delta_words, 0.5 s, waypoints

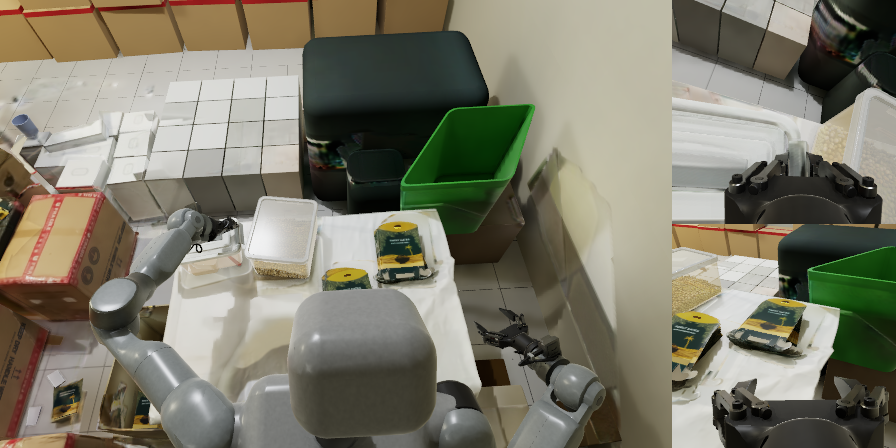R 411 1129 403, -35 57 74, 90 -2 43, 89. L -388 1204 767, 22 82 53, 91 -37 19, 21. Camera 1346, -2 84 54, 100 2 0

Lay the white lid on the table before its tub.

L up 5 tipaway 0 open 21
